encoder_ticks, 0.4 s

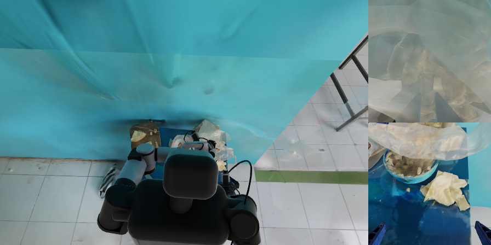R joints 47 -20 14 -143 -7 30 -88, 251 -215 89, 82 12 -56, 14 -99 -1, 103. L joints -71 9 -67 -82 25 76 -36, 432 -149 110, 58 -20 -79, 44 -74 51, 18. Camera -134 -2 1277, 53 1 -85, 5 -100 3
2583,1819,2207,422,1973,2395,1050,103,1239,2154,1281,1110,2337,2911,1636,18

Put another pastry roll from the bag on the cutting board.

2583,1819,2207,422,1973,2395,1050,103,1240,2159,1279,1108,2338,2904,1640,9
